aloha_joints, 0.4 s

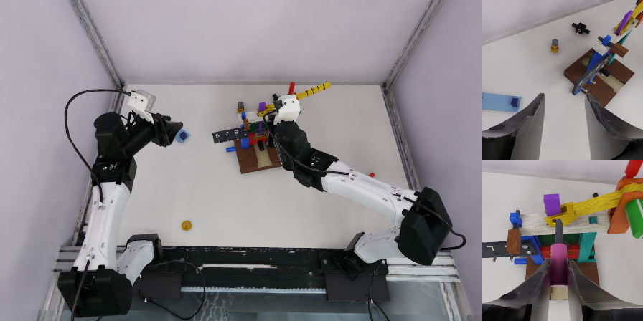R joints 48 79 58 4 36 13, 344 -52 269, 95 20 -23, 19 -98 -3, 16. L joints 4 54 50 -7 37 0, 318 229 320, 82 -55 -14, -54 -83 12, 37. Camera -185 27 990, 49 1 -87, 1 -100 -1
[0.065, 0.945, 0.873, -0.129, 0.652, 0.009, 0.43, 0.845, 1.386, 1.017, 0.061, 0.623, 0.221, 0.18]

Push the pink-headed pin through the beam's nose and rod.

[0.065, 0.945, 0.873, -0.129, 0.652, 0.009, 0.43, 0.847, 1.425, 0.964, 0.120, 0.594, 0.208, 0.00]
